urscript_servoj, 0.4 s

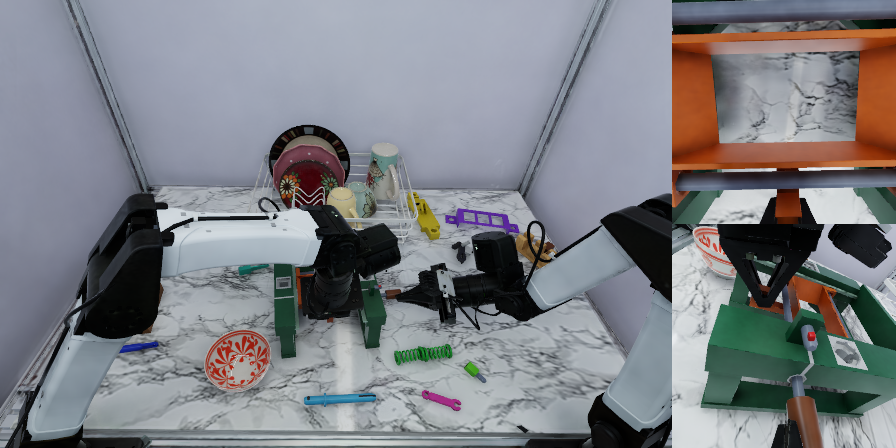R joints 24 101 31 36 -56 -53, 261 -131 87, 8 95 -31, 92 5 38, 0. L joints -65 127 108 -67 -14 -71, 233 13 85, 27 4 -96, 13 -99 0, 12. Camera -186 11 652, 77 -1 -64, 0 -100 2
servoj([0.4117, 1.7662, 0.5396, 0.6212, -0.9855, -0.9283]) # right
rq_move(255) # right
servoj([-1.1283, 2.2187, 1.8930, -1.1637, -0.2529, -1.2440]) # left
rq_move(223) # left

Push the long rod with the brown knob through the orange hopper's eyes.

servoj([0.4423, 1.7808, 0.5454, 0.6866, -0.9449, -0.8822]) # right
rq_move(255) # left
